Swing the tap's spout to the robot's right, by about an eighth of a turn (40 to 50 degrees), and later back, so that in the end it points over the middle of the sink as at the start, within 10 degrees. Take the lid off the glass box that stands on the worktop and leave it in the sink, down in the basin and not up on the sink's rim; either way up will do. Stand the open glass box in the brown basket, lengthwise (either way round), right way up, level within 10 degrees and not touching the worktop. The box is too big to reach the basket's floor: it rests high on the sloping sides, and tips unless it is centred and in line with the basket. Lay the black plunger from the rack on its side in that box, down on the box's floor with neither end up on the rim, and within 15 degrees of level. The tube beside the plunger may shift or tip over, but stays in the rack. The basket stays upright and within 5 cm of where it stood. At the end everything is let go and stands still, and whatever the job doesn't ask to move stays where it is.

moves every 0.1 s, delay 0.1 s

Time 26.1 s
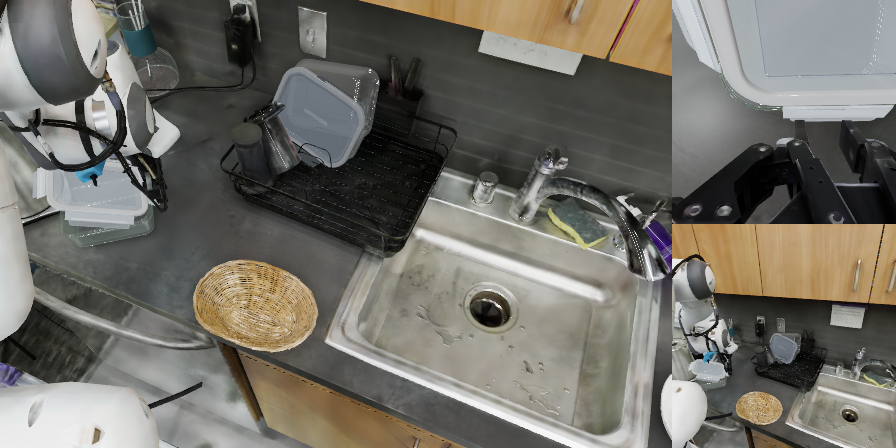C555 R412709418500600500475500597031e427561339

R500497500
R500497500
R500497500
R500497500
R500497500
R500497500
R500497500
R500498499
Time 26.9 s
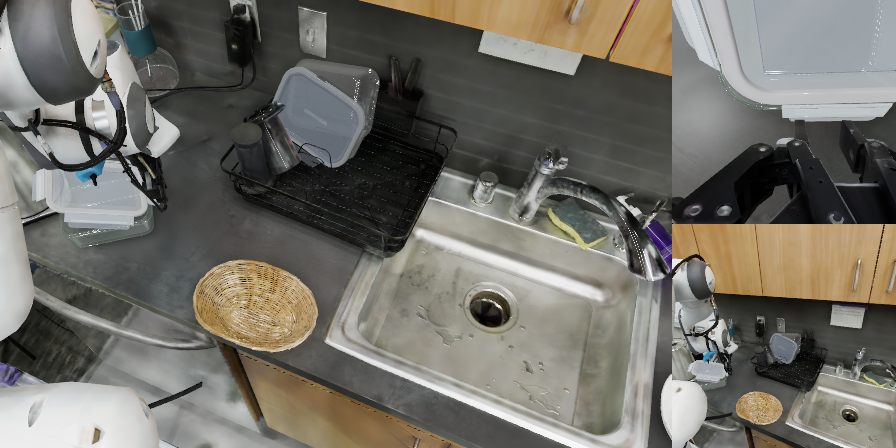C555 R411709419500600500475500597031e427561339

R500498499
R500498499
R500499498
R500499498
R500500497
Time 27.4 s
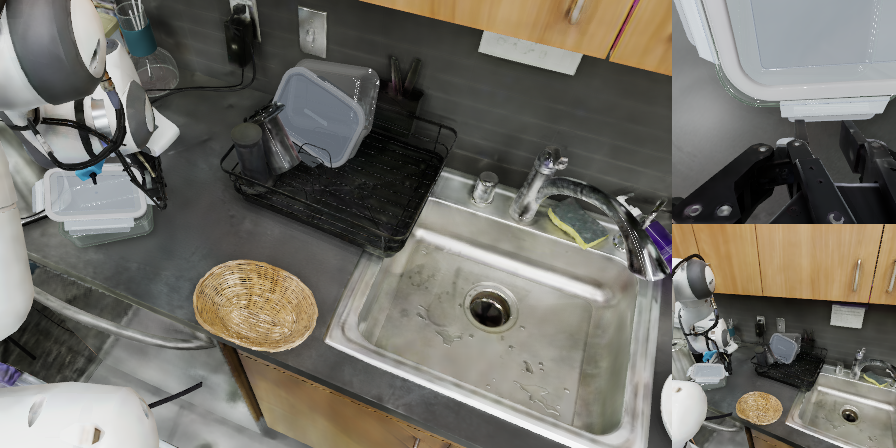C555 R411709419500600501475499597031e427560339

R500500497
R500500497
R500500497
R500500497
R500500497
R500500497
R500500498
hold
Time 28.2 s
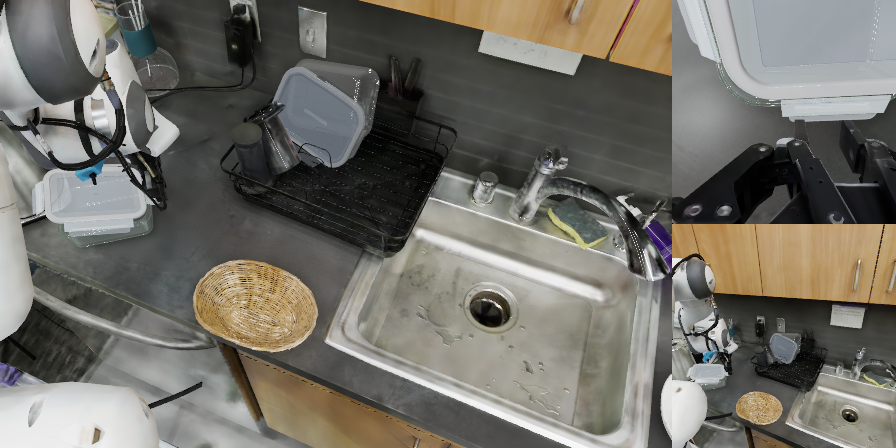C555 R411709419500600501475500597031e427560339

hold
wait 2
R500495500
R500491500
R495479499
R490468497499499500500
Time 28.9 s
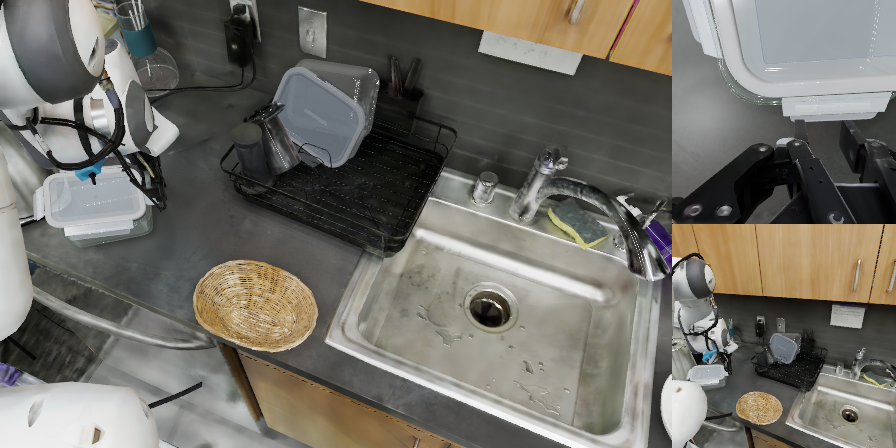C555 R411708419500600501475499597031e427559338

R477471493499497500500
R465478489499496500500
R460487487499496500500
R466505488499497500500
R476517492
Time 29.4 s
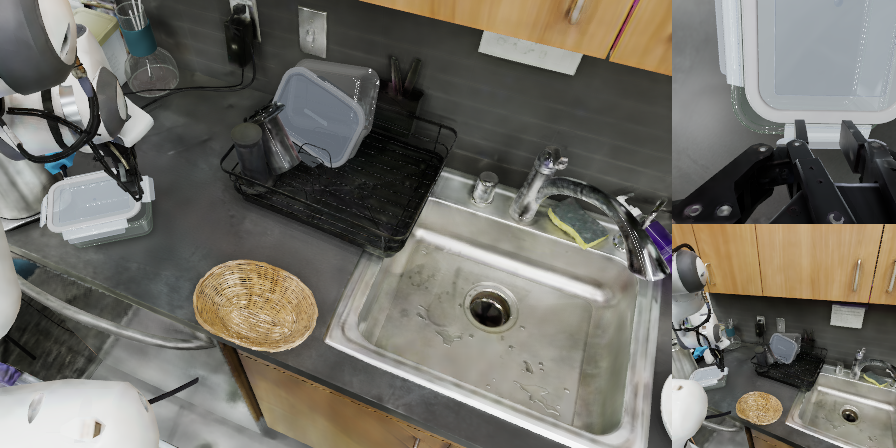C555 R400701415499600500471500596031e424555334

R490517498
R498514504
R508510510
R514506514
R519506516
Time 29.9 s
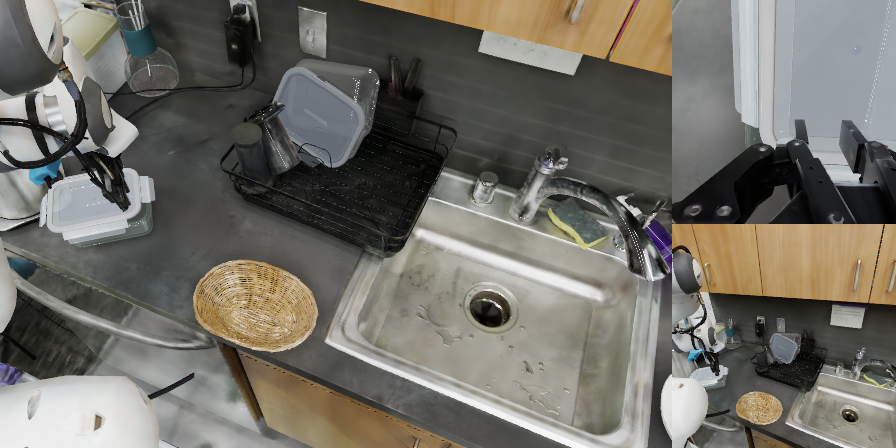C555 R396703411499600498470502595031e422556335

R524506517
R519506516
R513506514502497500500
R512496514502497500521
R513485515502497500521
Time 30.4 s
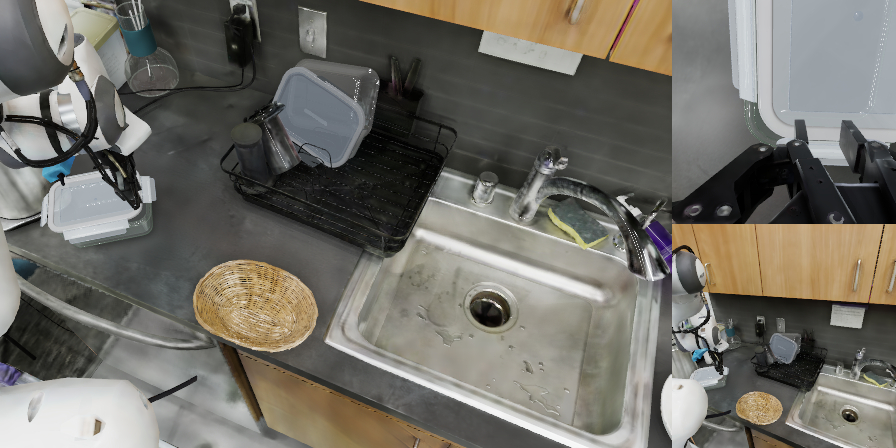C555 R401703413500600498472502596032e424555335

R517484516502497500540
R519485516502497500540
R519489513501497500536
R517493510500498500527
R515495508500498500518
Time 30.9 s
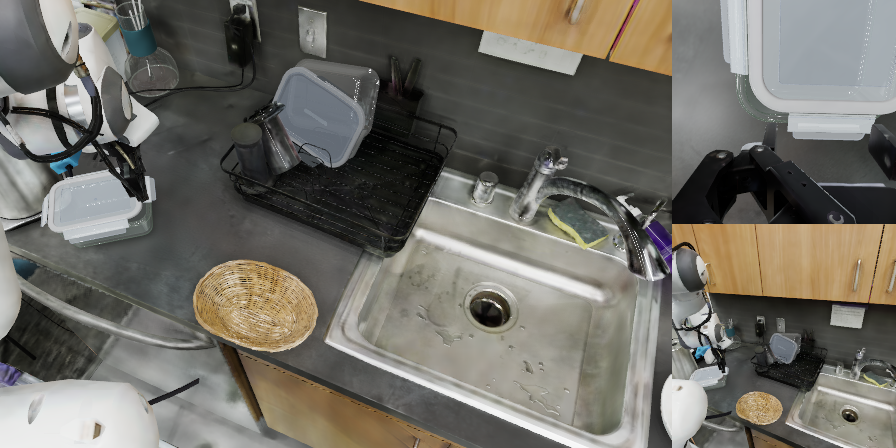C555 R405700416499600500472500596075e426554334

R514495508500498500509
R514494508
R513494508
R510495507
R508496506
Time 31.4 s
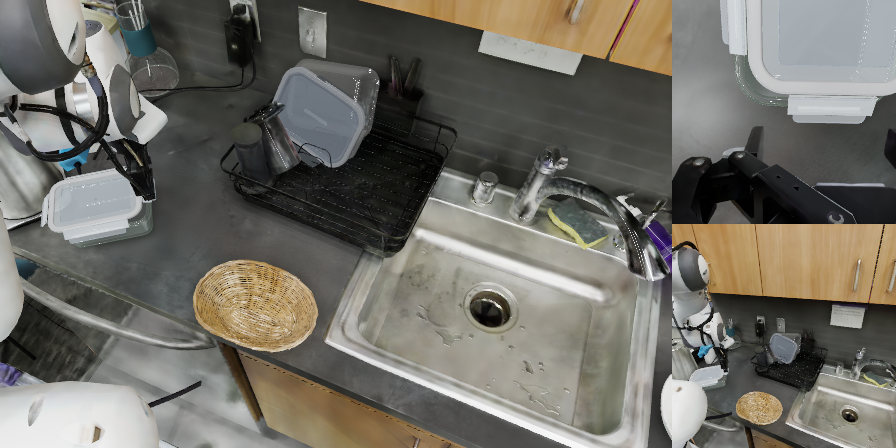C555 R409699417499600501472499596088e427554334

R506496505499497500500
R506496505499497500500
R506496505
R505497506
R503498505
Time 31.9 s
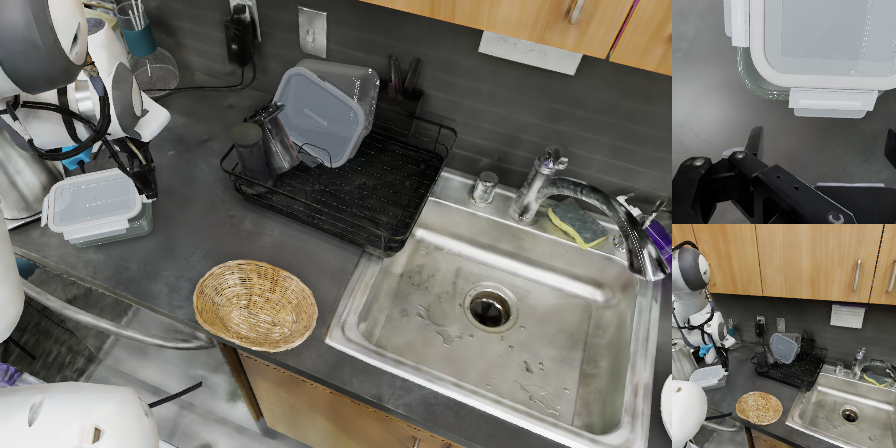C555 R410699417499600500471500596088e428554334

R501500504
R499501502
R499502501
R499502500
R499502500
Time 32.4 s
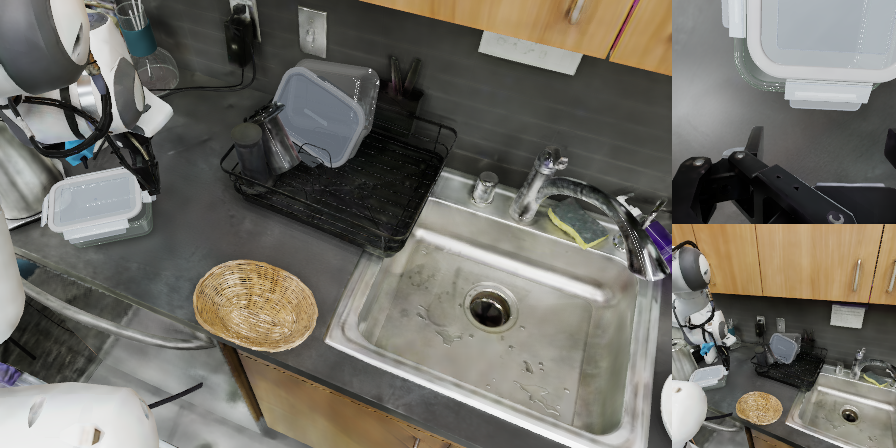C555 R411698418499600500470500595088e428554334

R499502500
R499502500
R499502500
R499502500
R499502500
R499502501
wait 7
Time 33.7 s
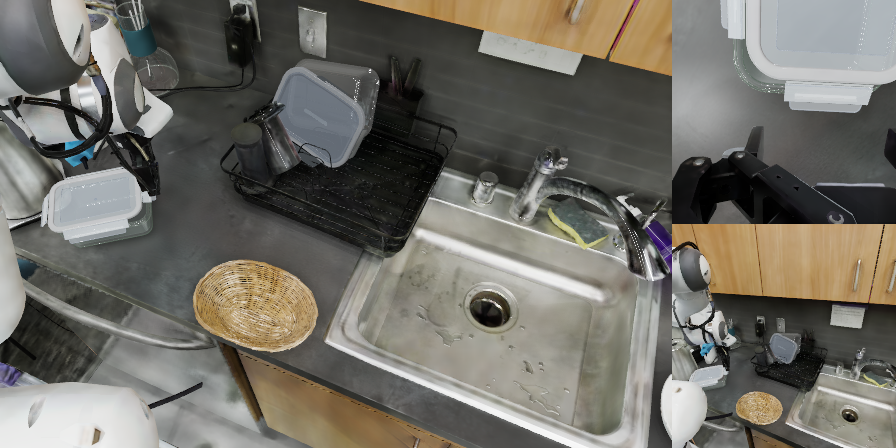C555 R410698419499600500470500595088e428554335

hold
R497509501500501500500
R494517502500502500500
R494518502
R494520504501503499500
R496519505502503499500
R497517506502504499500
R498514506502503499500
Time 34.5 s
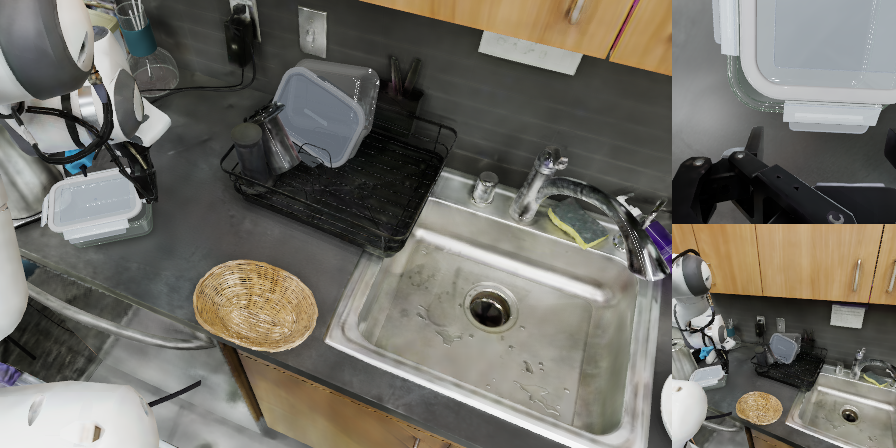C555 R408704418499600498470502596088e426558337

R500512506502503499500
R501511506502502499500
R502511505502502500500
R502511505503502500500
R502510504503502500500
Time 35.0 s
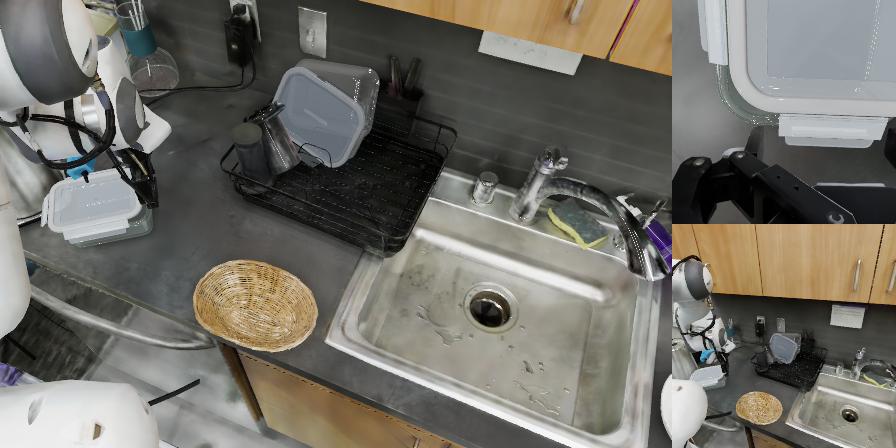C555 R407709418499600498471502596088e425561339

R502506504502502499500
R502503504
R502501504502502499468
R501501503502502499468
R502500502502502499471
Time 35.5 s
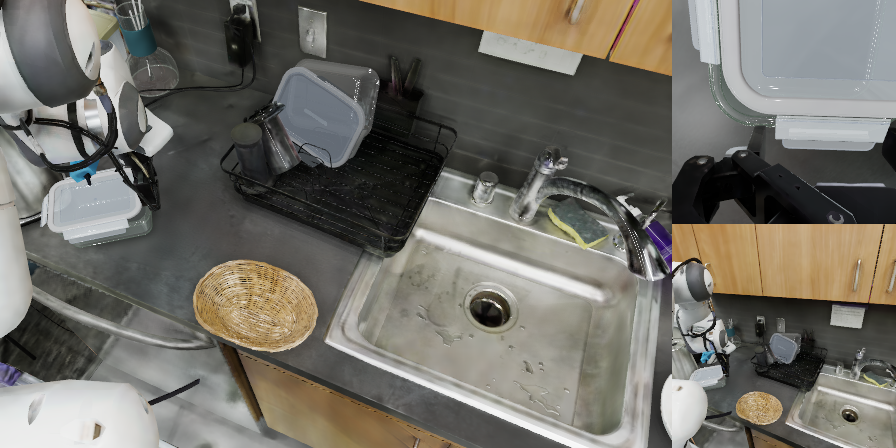C555 R407710419499600499472501596075e425562340

R501501501502502499481
R501500501502502500491
R502500501502502500494
R501500501502502500494
R501500501502501500494
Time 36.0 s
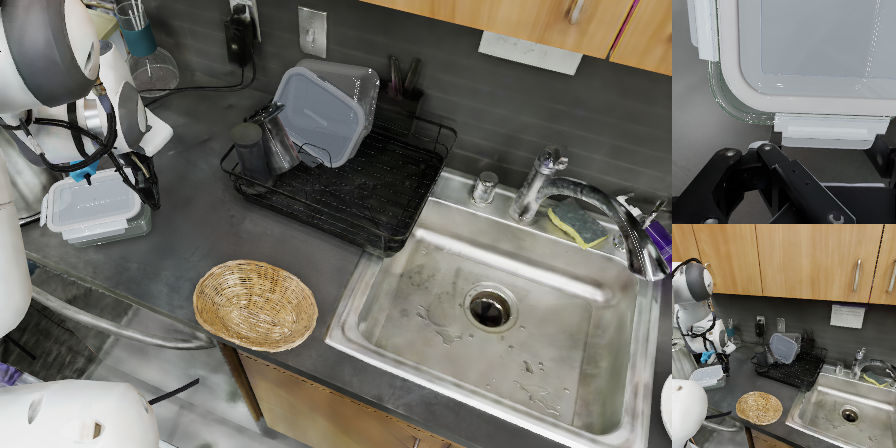C555 R407711419499600499472501596063e425563340

hold
hold
hold
hold
hold
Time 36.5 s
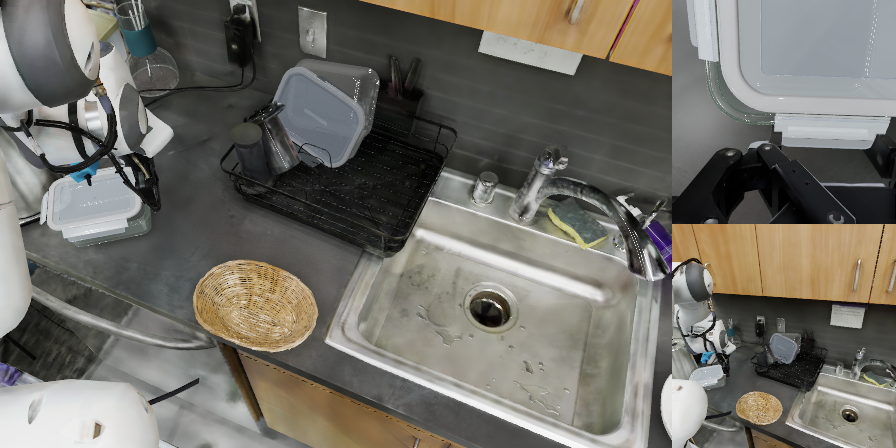C555 R407711420499600500473500596063e425563340

R501499498
R501499498
R501499498
hold
hold
